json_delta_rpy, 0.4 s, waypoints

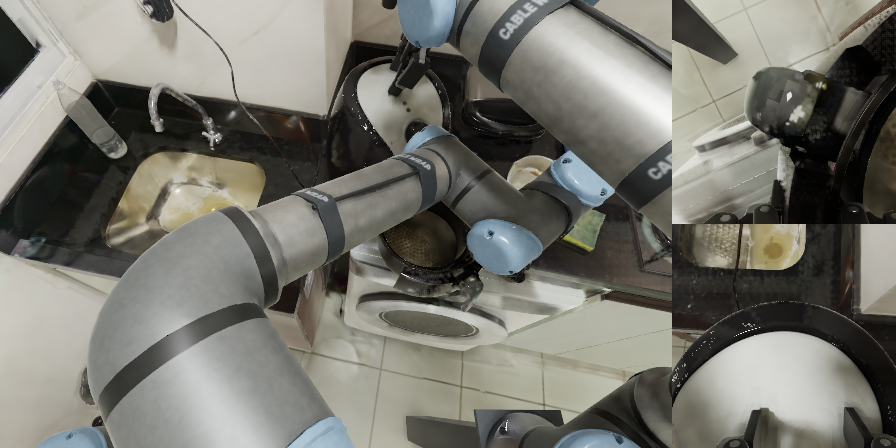R 605 -109 330, 4 31 -95, 99 -13 0, 58. L 356 -296 97, 3 7 -100, 58 81 7, 31. Camera 89 -4 773, 45 0 -89, 0 -100 0

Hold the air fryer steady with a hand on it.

{"right": {"position": {"x": 0.1, "y": -1.0, "z": -2.2}, "rotation": {"roll": -0.2, "pitch": 0.2, "yaw": 0.0}}, "left": {"position": {"x": 45.6, "y": 23.6, "z": -1.3}, "rotation": {"roll": 0.0, "pitch": 0.0, "yaw": 0.1}, "grip": 0.00}}
